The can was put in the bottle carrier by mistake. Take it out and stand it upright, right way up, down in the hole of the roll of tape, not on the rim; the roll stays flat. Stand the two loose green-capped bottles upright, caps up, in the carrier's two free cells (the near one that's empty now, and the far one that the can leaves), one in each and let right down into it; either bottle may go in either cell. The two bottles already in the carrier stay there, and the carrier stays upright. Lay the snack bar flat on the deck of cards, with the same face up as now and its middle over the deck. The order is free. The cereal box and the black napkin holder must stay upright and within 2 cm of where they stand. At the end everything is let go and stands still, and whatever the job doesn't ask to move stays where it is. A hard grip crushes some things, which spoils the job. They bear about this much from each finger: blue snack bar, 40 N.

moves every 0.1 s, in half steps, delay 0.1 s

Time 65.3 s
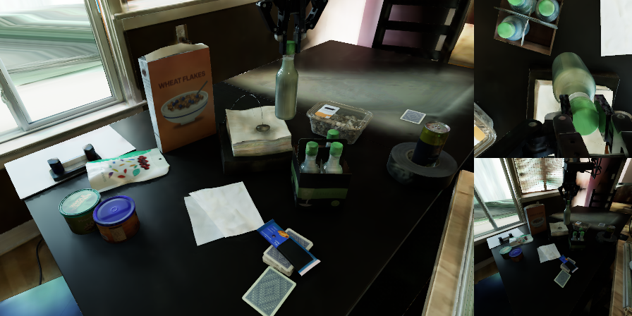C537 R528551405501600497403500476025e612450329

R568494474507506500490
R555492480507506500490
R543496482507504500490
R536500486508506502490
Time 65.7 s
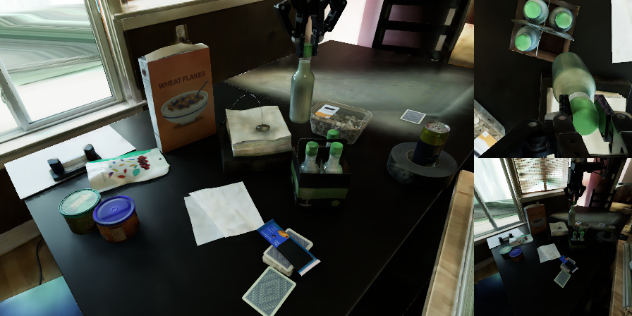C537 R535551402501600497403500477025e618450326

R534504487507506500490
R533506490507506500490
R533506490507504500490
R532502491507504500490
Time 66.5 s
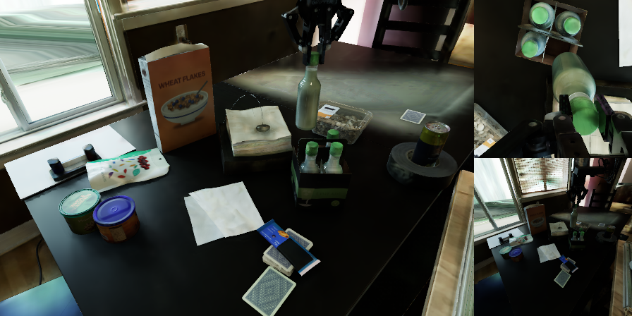C537 R538555401501600497402500478025e620450324

R521488492507504500490
R518488492505502501490
R512488493
R504492495
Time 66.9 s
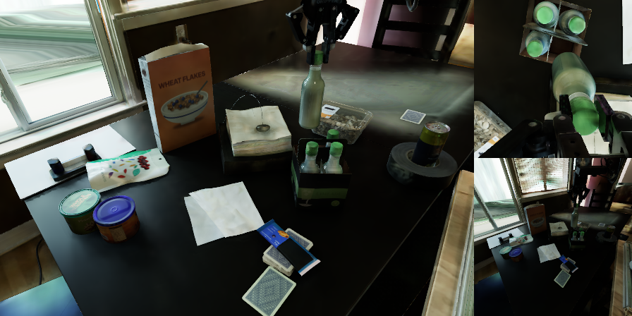C537 R540554400501600499402501479025e623450323

R499496498
R495500499
R494504501
R494504501
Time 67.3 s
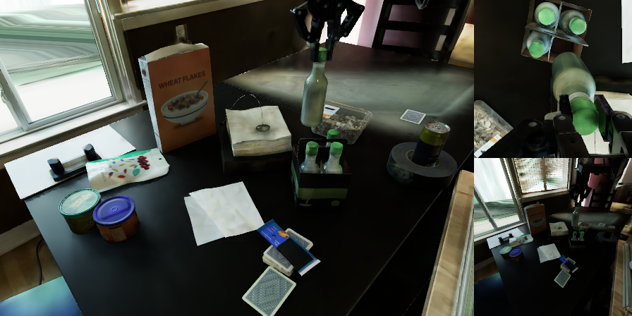C537 R541553400500600500402500479025e625450321

R495504503
R496504505
R498502504
R499502505
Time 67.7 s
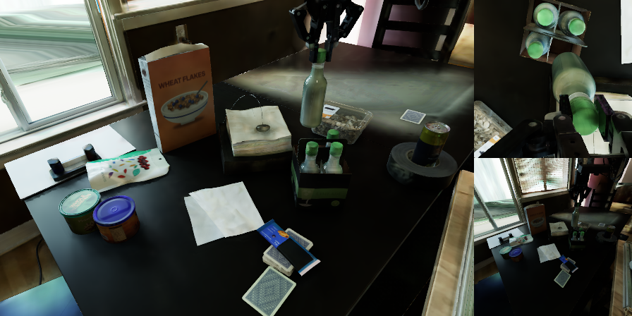C537 R541553399500600500402500479025e625450321

R498500504
R498498504
R498496504
R498496504
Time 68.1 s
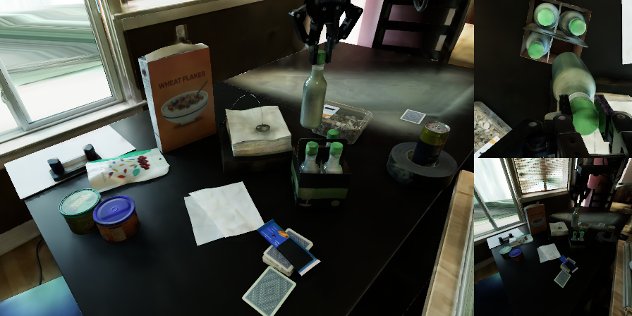C537 R541554400500600500402500479025e625450322

R498496504
hold
hold
hold
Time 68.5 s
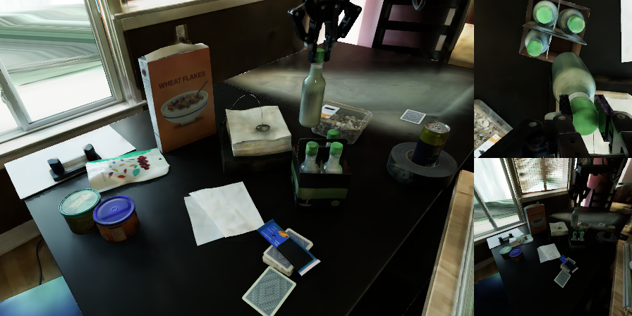C537 R540554400500600500402500479025e624450322

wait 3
R501512495
R502524492
R503536489
R502544487
R501548486
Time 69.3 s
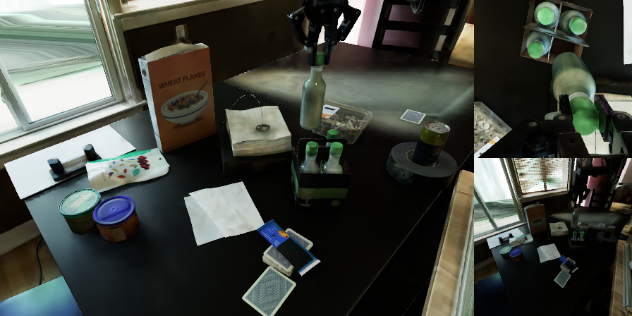C537 R541556400501600499402501479025e623450323

R500548484
R498546485
R499544487
R498542489
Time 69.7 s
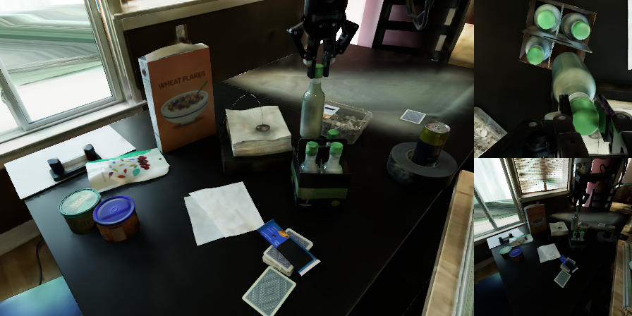C537 R541562399502600499402501479025e621450324

R499540491
R499540491
R499540491
R499540491
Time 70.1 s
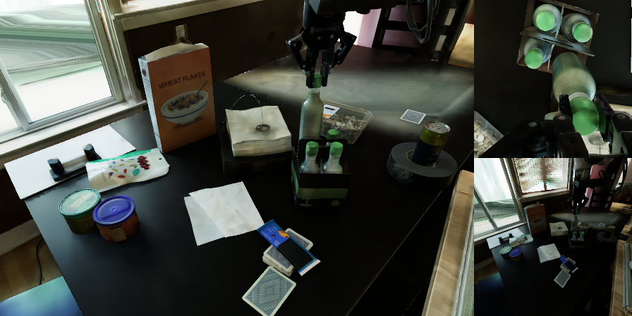C537 R541567399502600499402502478025e619450325

R499542491
R500542493
R500542493
R500562493
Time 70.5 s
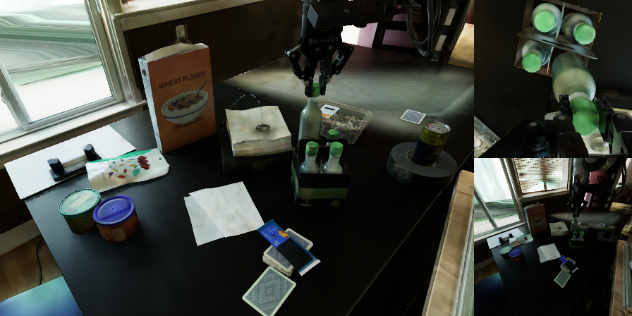C537 R541572399502600500402502478025e616450327

R500582493
R500582493
R499584491
R498574492
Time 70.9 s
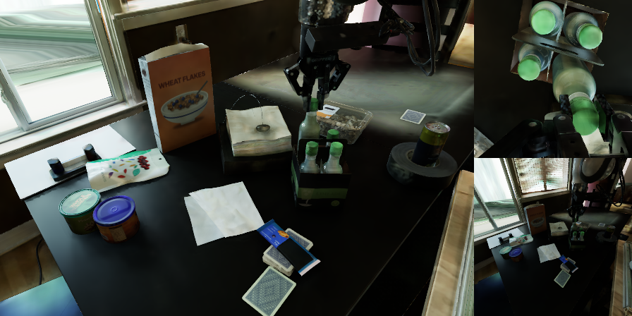C537 R541581399502600500402502478025e612451330

R498566492
R500556493
R500544493
R502536492
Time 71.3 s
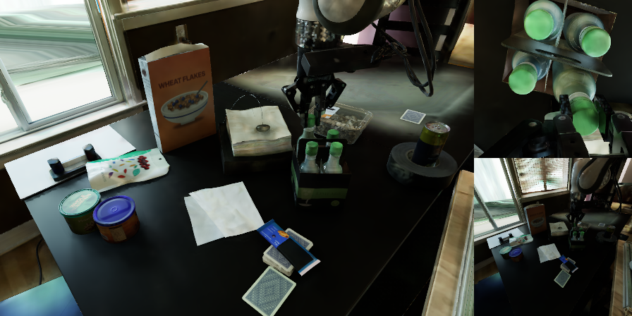C537 R540590399503600500402503479025e605452334

R502528492
R502526492
R502524492
R504520491
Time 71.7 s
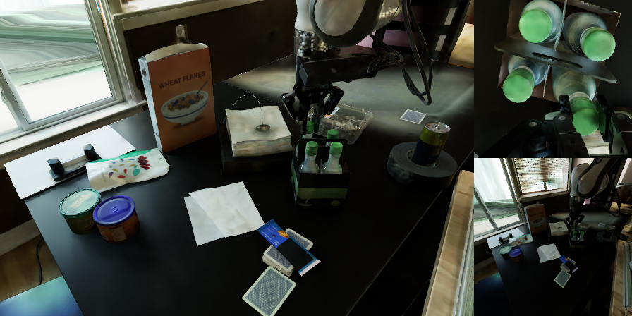C537 R540594399503600500402503480025e602453336

R505520493
R505518493
R505514493
R507510492
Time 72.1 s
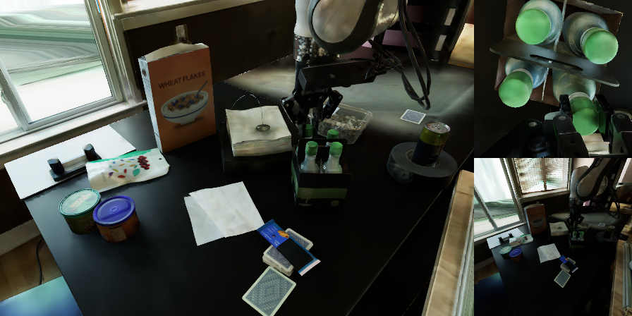C537 R540597399503600500402503480025e601453337

R507508492499500505516
R506504490499500505516
R504504491499500505516
R506504490499500505509
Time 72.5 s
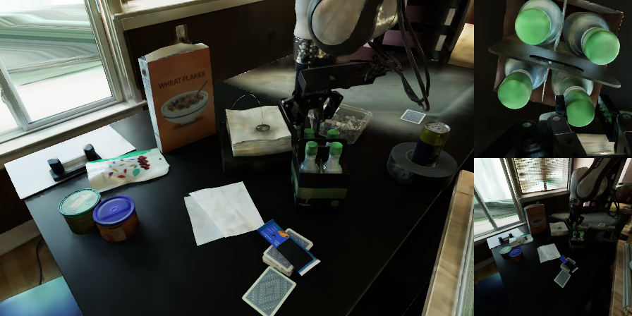C537 R540597399502600500402502480037e600453338

R507504489
R508504491
R507500492
R503496494
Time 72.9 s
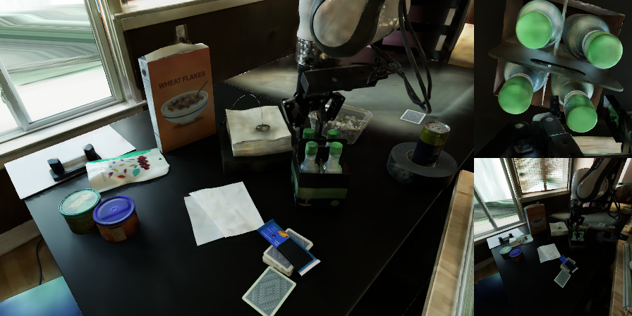C537 R540598399501600500402501480041e600453338

R500494496
R499494498
hold
hold
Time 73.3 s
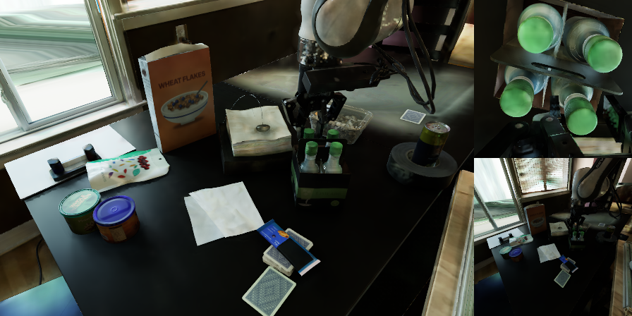C537 R540598398500600500402500480041e601453337

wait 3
R500480500
R500458500
R500414500499500498524
R503376501499500498524
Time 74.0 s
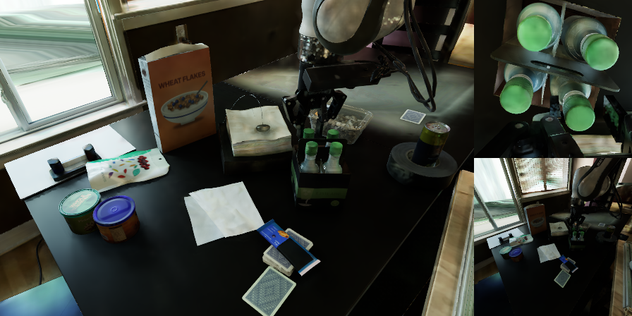C537 R540595398499600500402499480043e603452336

R502360503501500497540
R506356506502500496535
R510400506502502496525
R511442507503504494515
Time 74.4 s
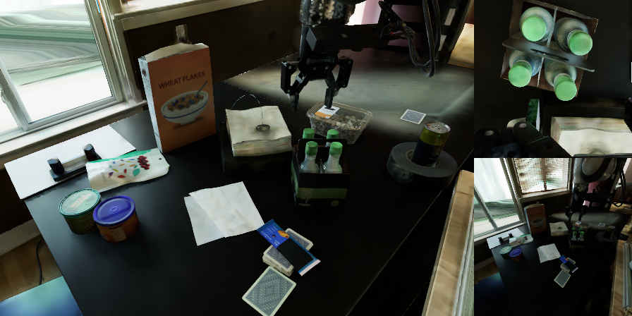C537 R539578397497600498403497478078e614450329

R512478509503504494506
R511496512502504492500
R511502512502504492500
R511502512502504492500
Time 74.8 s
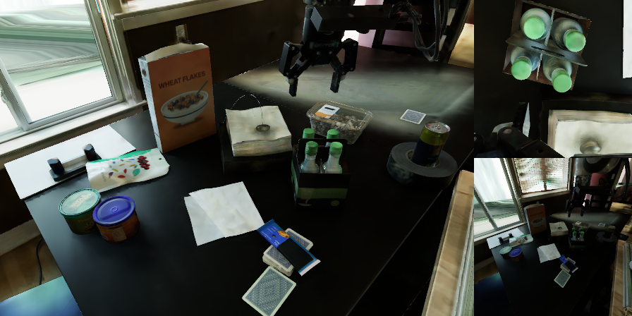C537 R539572397496600499403496478089e618450326

R507502512502504492500
R503500510501504495500
R499500510
R497498506
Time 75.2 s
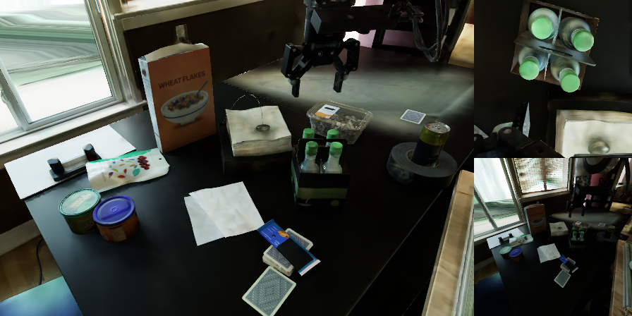C537 R541573397499600500402499479089e618450326

R496498505
hold
hold
hold
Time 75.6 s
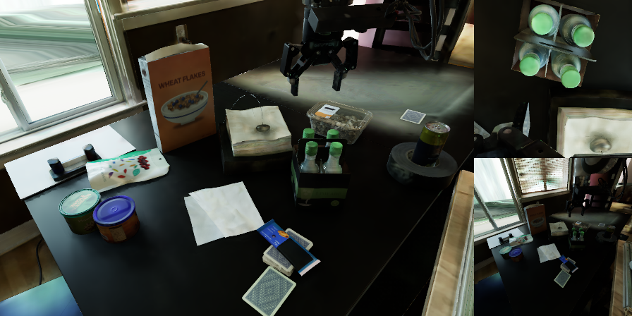C537 R540573398500600500402500480089e617450327

hold
hold
hold
hold
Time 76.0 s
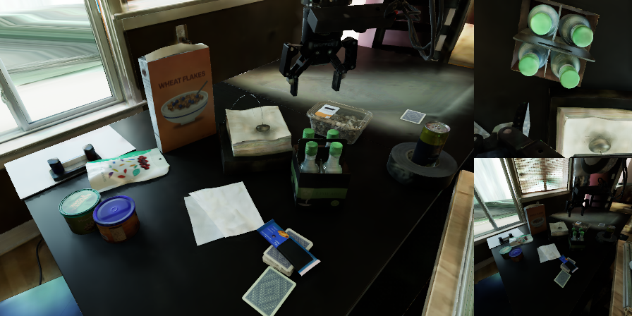C537 R540573398500600500402500480089e617450327

hold
hold
hold
hold
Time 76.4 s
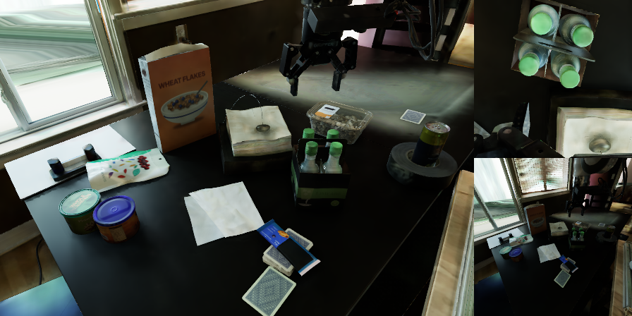C537 R540573398500600500402500480089e617450327

hold
hold
hold
hold
